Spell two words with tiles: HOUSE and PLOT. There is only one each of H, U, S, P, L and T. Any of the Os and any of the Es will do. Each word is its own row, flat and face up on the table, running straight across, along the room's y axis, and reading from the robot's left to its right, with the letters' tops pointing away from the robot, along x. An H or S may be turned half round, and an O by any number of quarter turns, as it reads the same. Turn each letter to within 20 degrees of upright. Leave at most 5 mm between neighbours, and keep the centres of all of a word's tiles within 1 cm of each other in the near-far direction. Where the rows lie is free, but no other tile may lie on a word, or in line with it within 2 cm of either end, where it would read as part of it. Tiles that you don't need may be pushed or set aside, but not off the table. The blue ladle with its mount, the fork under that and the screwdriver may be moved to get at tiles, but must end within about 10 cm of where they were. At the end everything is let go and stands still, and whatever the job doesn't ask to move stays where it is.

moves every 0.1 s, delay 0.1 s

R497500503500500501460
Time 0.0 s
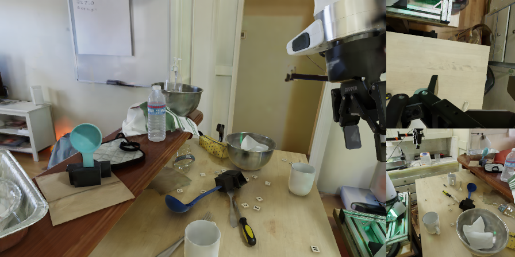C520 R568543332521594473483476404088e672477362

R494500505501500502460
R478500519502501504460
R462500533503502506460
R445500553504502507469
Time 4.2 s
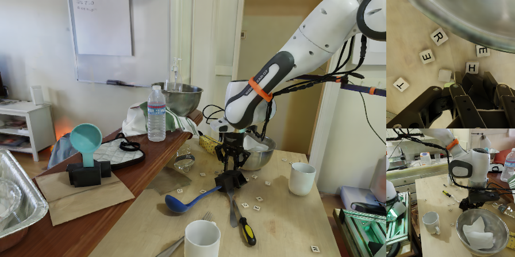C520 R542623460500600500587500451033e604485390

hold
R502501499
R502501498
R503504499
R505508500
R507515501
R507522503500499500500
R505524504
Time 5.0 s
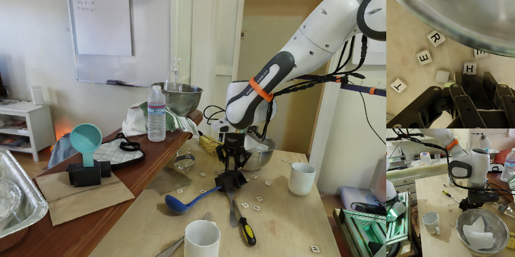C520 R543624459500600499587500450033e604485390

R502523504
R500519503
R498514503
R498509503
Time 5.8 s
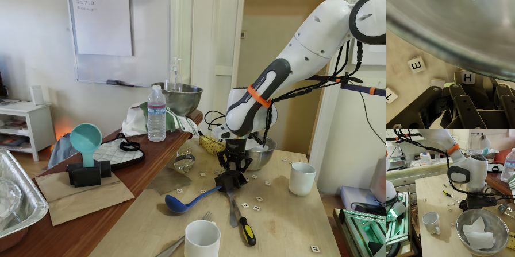C520 R544629460500600499587500451033e602487392

R498505503
R498504502
R498502502
R498500502
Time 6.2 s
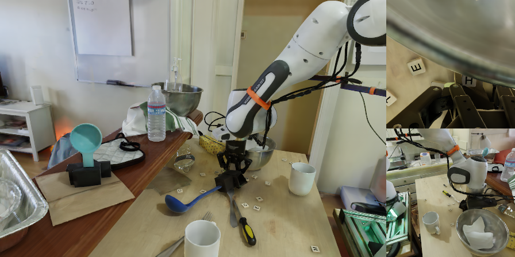C520 R544630460500600500587500451033e601487392

R498499502
hold
hold
hold
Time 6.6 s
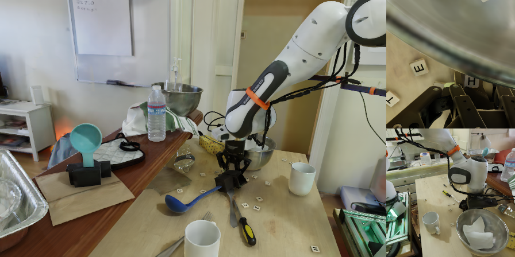C520 R544630460500600500587500451033e601488393

hold
hold
R501500499500500499474
R501500499500500499474
R501500499500500499477
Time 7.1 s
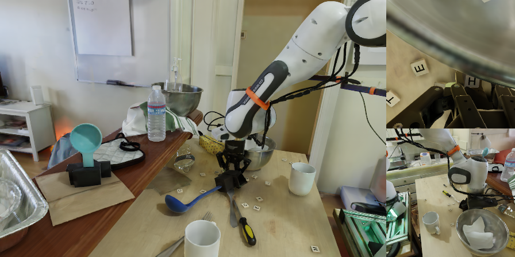C520 R543630461500600500587500451025e601488393

R501500499500500499487
R501500499500500499490
R501500499500500499490
R501500499500500499490
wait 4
R503500499
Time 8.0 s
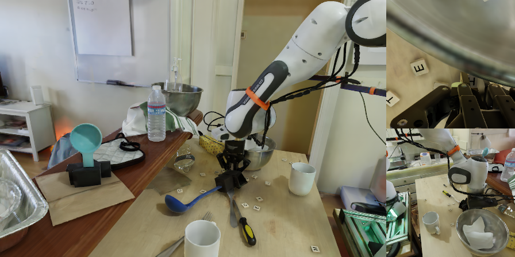C520 R543630460500600500587500452017e601488393

R504500500
R506500499
R508500499
R509494499
R509489499
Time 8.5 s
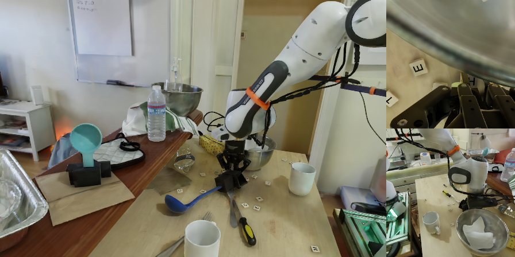C520 R544630460500600500588500452017e601488392

R510472497500502500490
R509456496
R518453486500512502490
R527457476500520502490
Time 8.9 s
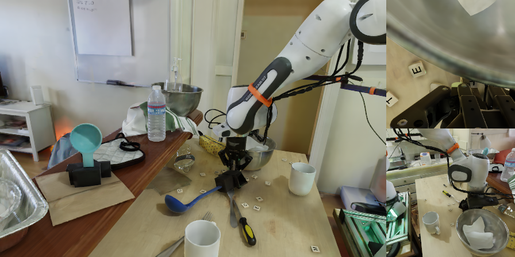C520 R546627461502600500587498451017e602486392

R544471457500534502490
R557483441500545502490
R558490427500552503490
R542493440501540504490
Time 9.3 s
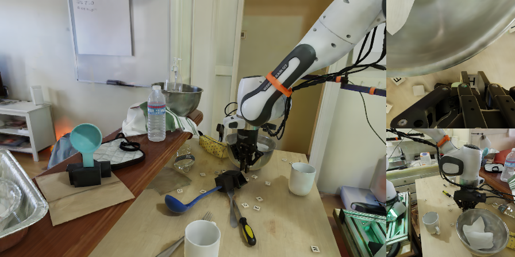C520 R554618455504600499570497429017e613479386

R536492435502542505490
R529493429503547505490
R528494419503555505490
R520501416503553506490
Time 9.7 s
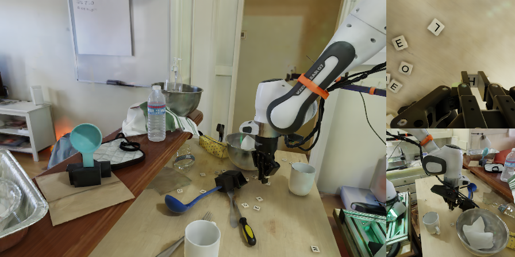C520 R569618436506600498526497404017e628474379

R514507418504550506490
R509515439503536506490
R507521463503524505490
R504522485502513504490
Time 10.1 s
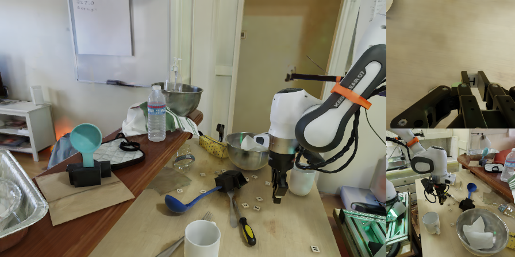C520 R573622413504600498483499402017e637472373

R501523496502508504490
R499518501502505503490
R498515501501503503490
R497509501501502503490
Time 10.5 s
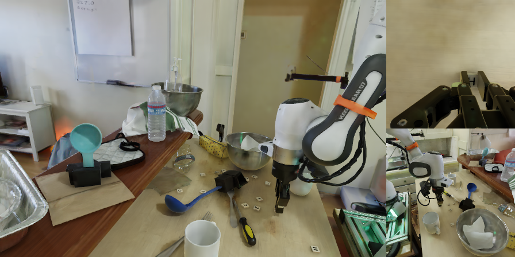C520 R574628411503600499475500403017e634472374

R496505501501502503490
R496502501501501503490
R495500500501501503490
R495499500501501503490
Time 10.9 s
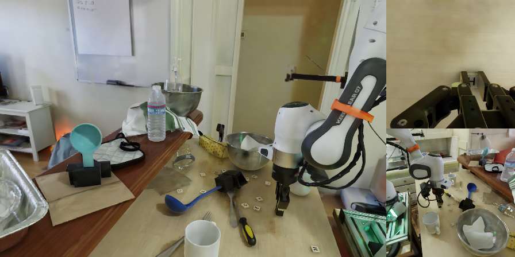C520 R575630411503600499475500403017e631473375

R495499501501501503490
R496499500501502503490
hold
hold
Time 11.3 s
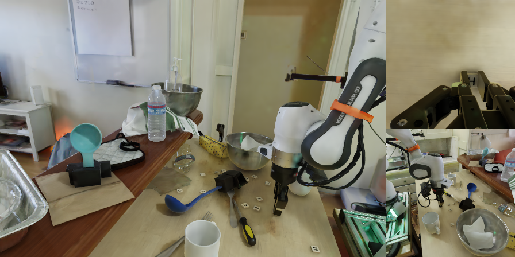C520 R573629411501600500474500403017e630473375

R503501500
R502500500
hold
hold
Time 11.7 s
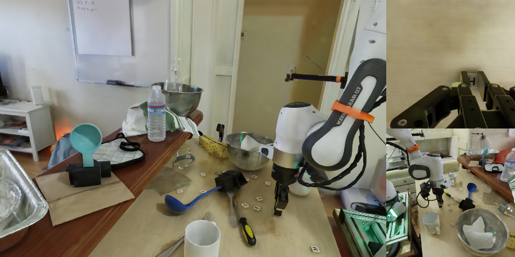C520 R574630411500600500473500404017e630473375

hold
hold
R500499500500499500514
R500499500500499500512
R500499500500499500512
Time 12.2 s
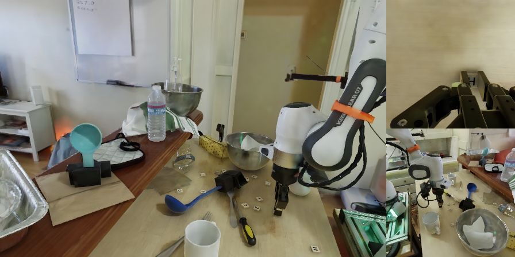C520 R574630411500600500473500404021e630473375

hold
hold
hold
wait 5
R500495499
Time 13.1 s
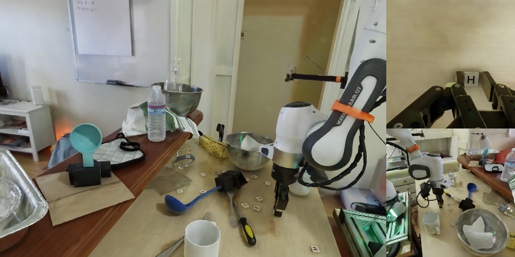C520 R573630411500600500473500404030e631472375

R501490499
R500482500499501500500
R501475499
R494478503499510499500
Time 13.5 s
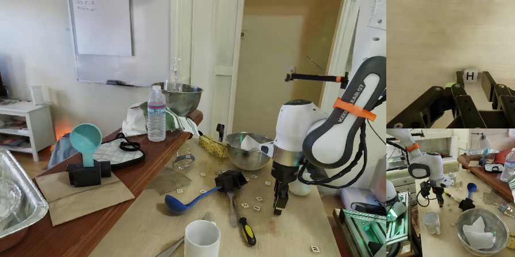C520 R573627411499600500474500404030e633472374

R487483507500518499500
R475490513500531499500
R465497517499541498500
R457501520498548497500
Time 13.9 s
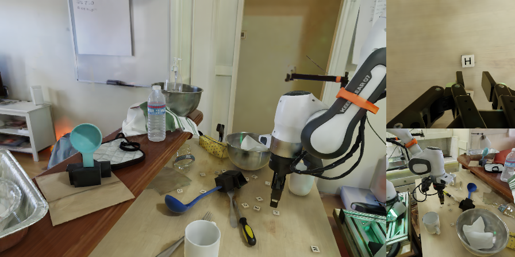C520 R569622413497600501457500410030e637472372

R452506522498552497500
R455509521498548496500
R459512519498544496500
R471512514497532496500
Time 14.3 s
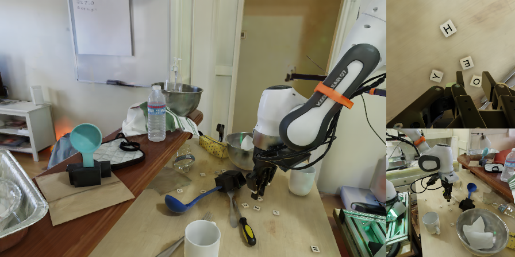C520 R557619417496600502425498434030e630472374

R481511510497522496500
R489510505498514497500
R494508502498509497500
R497507500498506497500
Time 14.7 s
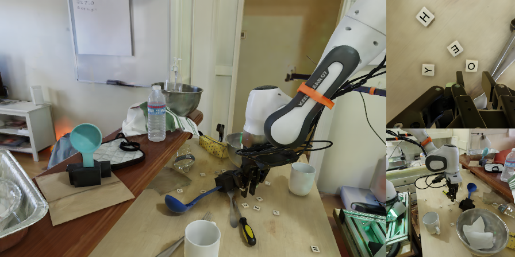C520 R550621421498600502410499456030e623474377

R498506499498504497500
R498506499498503497500
R498506499498503497500
R498506500499503498500
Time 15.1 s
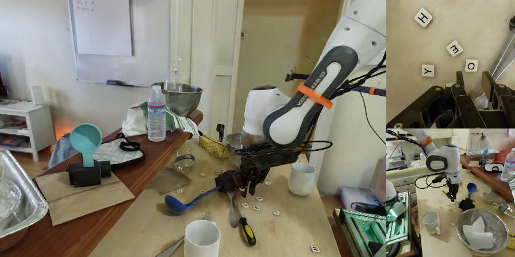C520 R550621421499600501409499457030e622474377

R498505500
R499503500
hold
hold
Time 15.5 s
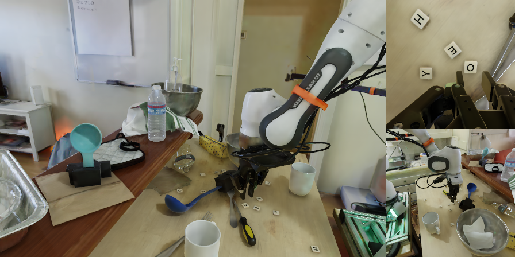C520 R550623421500600500409500460030e620475378

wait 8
R501502499
R501505498
R501512497
R500518497
R500523497
R498526499
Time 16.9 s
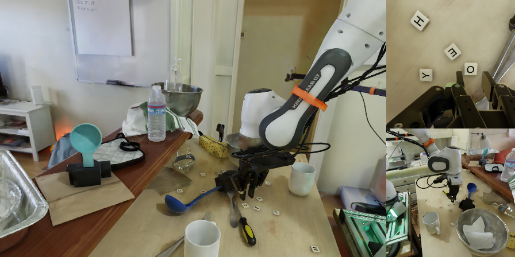C520 R550623420501600500408501460030e620475378

R498523500
R497518501
R497513502
R496509502
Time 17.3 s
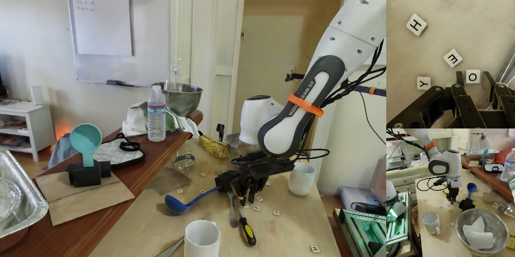C520 R550628419502600499408501460030e616477379

R496507502
R496506502
R496506502
R497506502
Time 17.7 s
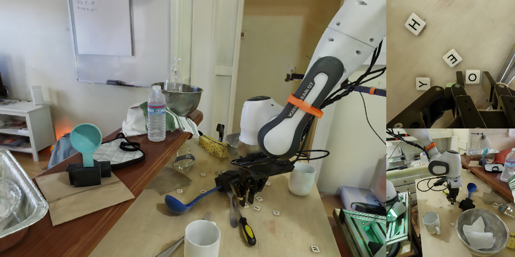C520 R550629420501600500408501461030e615477380

R499505501
R500503501
R500501500
hold
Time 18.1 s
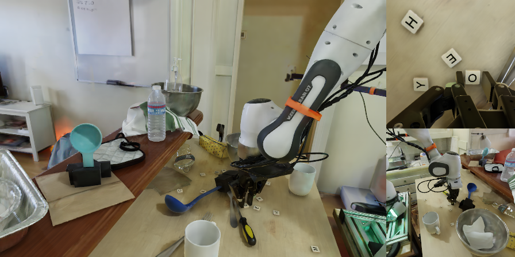C520 R549630420500600500408500460030e613478380

hold
hold
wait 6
R500498500500500500478
R500498500500500500478
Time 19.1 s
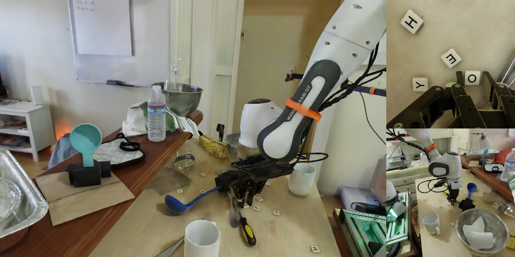C520 R549631420500600500409500459028e613478380

R500499500500500500481
R501499500499500500490
R501500500499500500490
R501500500500499500490
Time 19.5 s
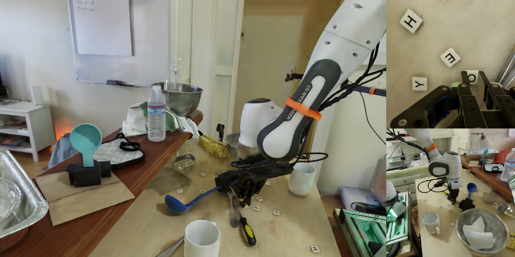C520 R549630420500600500409500459017e614478380

hold
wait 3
R501495500
R501490501
R503480500500501499490
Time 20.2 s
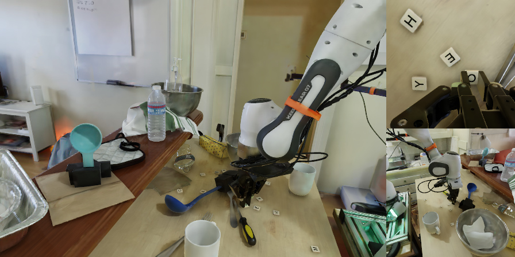C520 R549630420499600500409500459017e614478380

R505471500
R517474498500511499490
R527480496500521499490
R547493493500535499490
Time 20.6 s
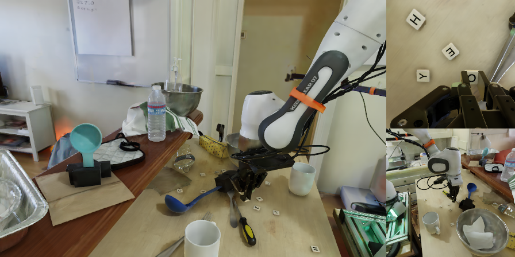C520 R550624420499600500407499463017e619475378

R562503489500544499490
R565511489500546499490
R561515491501545500490
R544512493502534501490
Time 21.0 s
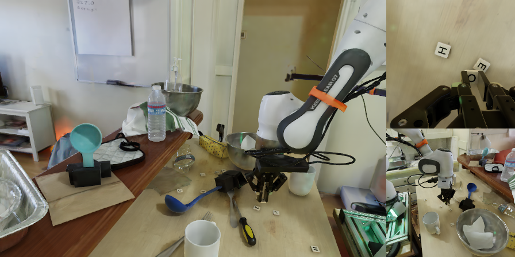C520 R565625418501600499400501501017e628473376

R529509496502523501490
R515504499502513501490
R506501501502508501490
R503499503502505501490
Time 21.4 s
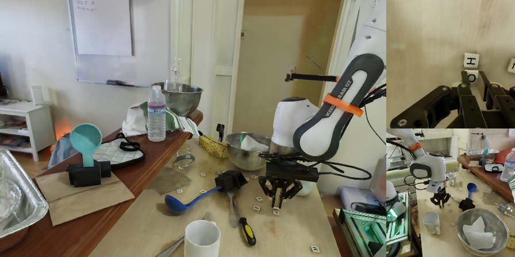C520 R574628416501600499403501523017e631472375

R502499503502504501490
R502499503502503501490
R502500503501503501490
R502500502
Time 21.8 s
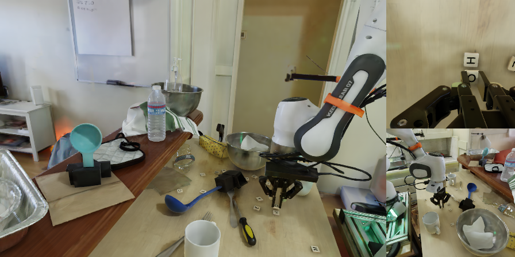C520 R574628417501600499403501525017e631472375

hold
hold
hold
hold
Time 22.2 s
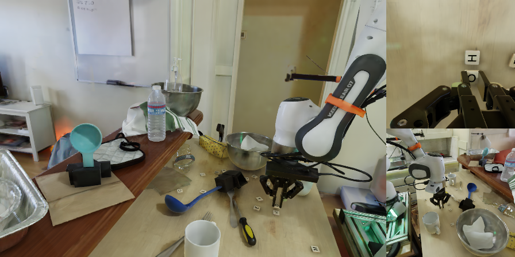C520 R574628417500600500404500527017e632472375

hold
R499503500
R499507500
R500508499
R500510499
R499509499
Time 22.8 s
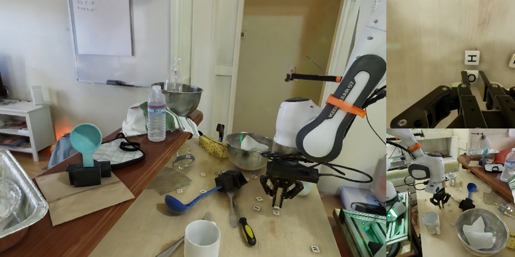C520 R575628417500600500404500527017e632472375

R499508499
R498507499
R498506498
R497505498
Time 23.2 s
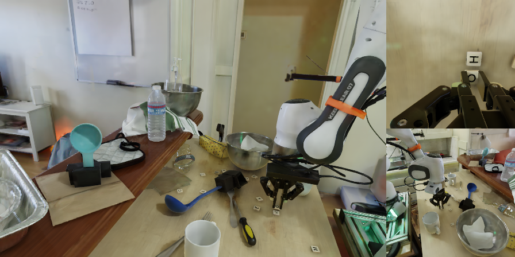C520 R575629417500600500404500527017e631473375

R497505498
R497505498
R497505498
R497505498
R497505499
R497504499
R497502500
R497500501
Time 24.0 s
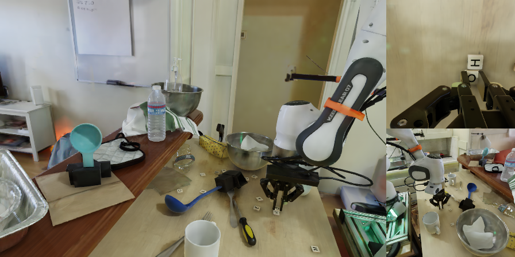C520 R575630416500600500404500527017e629473376

R498499502
R499499502
hold
hold
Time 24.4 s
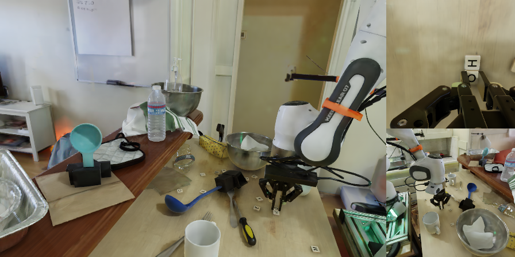C520 R574630416500600500404500527017e629473376

hold
hold
R501500500500500500518
R501500500500500500518
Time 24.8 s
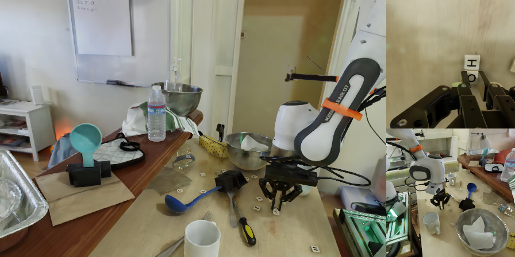C520 R574630417500600500404500527017e629473376

R501500500500500500518
R501500500500500500509
hold
hold
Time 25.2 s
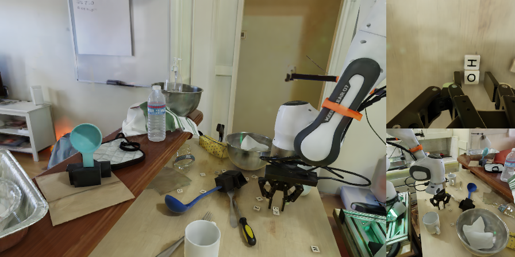C520 R574630417500600500404500526036e629473376

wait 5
R501496500
R501493500
R501474501
R501456503
R500430518501503500500
R500410533501506500500
R501407558502512501500
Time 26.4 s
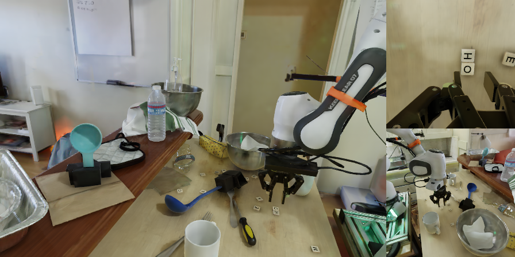C520 R573621418501600498404501526036e637472372

R504411577502515500500
R508436590502518499500
R510460597501518498500
R512484600501518496500
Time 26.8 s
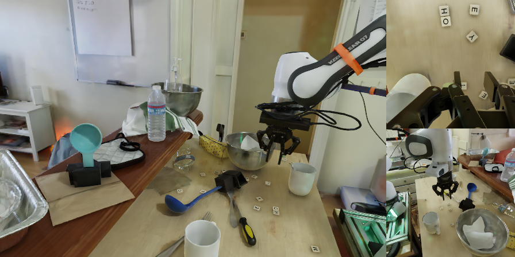C520 R572598435497600499408498538036e649472366

R512499601500518495500
R513507601499518495500
R513508601498518496500
R516507601498518496500
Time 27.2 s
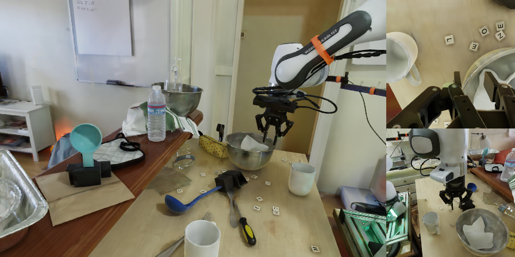C520 R577592467497600502418496557036e638472377

R518506601498517497500
R522510600498517497500
R524514599498517497500
R527530596498517497500
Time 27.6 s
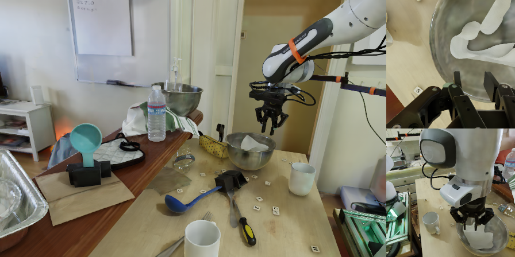C520 R584593495497600502429497571036e625478392

R528545592498516497500
R522560575498513497500
R517571560498510497500
R507568538498506498500
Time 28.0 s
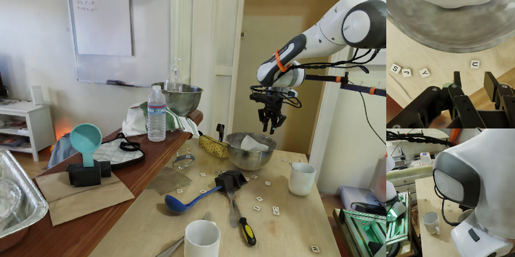C520 R593603518499600501442498581036e616489409

R499561525499503499500
R494542515
R493525510
R494511508
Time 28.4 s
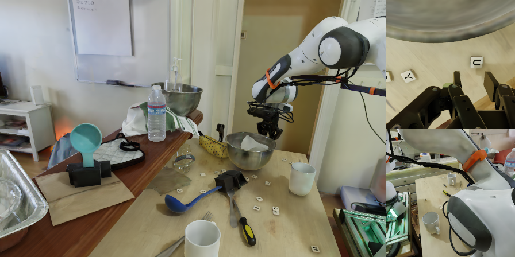C520 R596621524501600499445502583036e610500419

R495503507
R496501506
R496502504
R496503503
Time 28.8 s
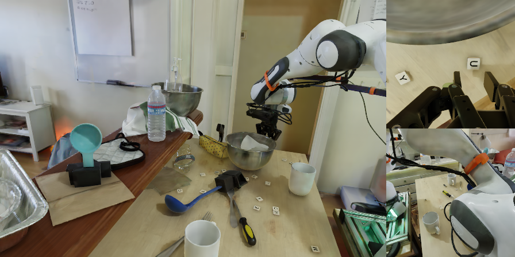C520 R595622525501600500445501583036e610502420

R496504502
R497503502
R498503502
R499502502
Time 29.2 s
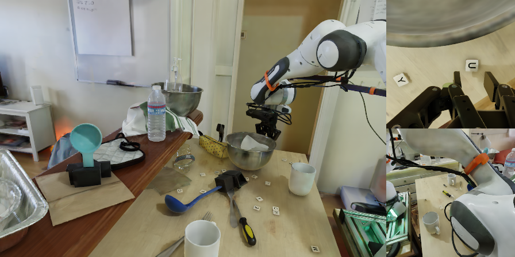C520 R594622526500600500445501583036e610502421

R500501502
hold
hold
hold
